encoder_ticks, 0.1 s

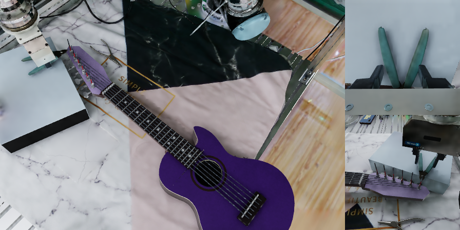R joints -33 -68 81 -100 -91 -14, 576 -244 81, -5 2 -100, -32 -95 0, 50. Camera 795 335 758, -40 -24 -88, -61 79 6
1676,1274,2969,914,1008,1886,50

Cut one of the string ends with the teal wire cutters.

1675,1270,2976,913,1006,1885,51
